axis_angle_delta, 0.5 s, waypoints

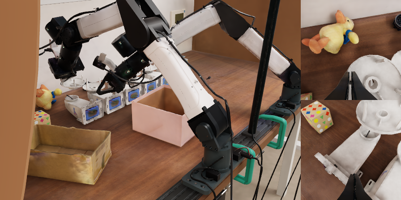R 480 196 96, 60 51 -61, 65 -76 0, 0. L 600 258 130, 63 -14 -76, -20 -98 1, 4. Camera -289 807 480, 61 -69 -40, -75 -66 -1

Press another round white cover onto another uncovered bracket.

right position: -0.1 0.5 0.6; rotation: 0.83 -0.55 0.06 1.2
left position: 0.0 0.9 -1.6; rotation: 0.28 0.60 0.75 2.6; gripper: 0.0
